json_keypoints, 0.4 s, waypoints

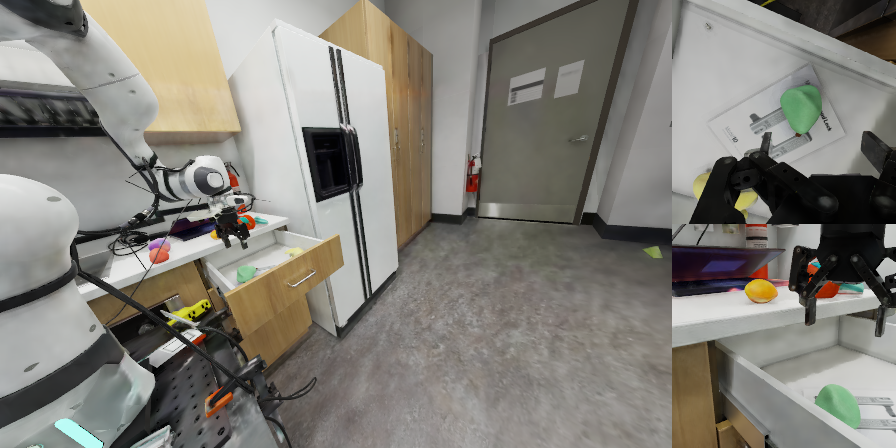R 339 351 186, -2 0 -100, -42 91 1, 89. Camera 193 -447 452, 62 72 -31, 72 -68 -15
{"arm": {"points": [342.0, 351.4, 306.4, 362.6, 301.6, 186.1, 316.2, 400.5, 186.8]}}

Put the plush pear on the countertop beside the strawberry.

{"arm": {"points": [338.1, 348.3, 222.5, 360.7, 298.1, 102.7, 316.1, 397.8, 102.3]}}
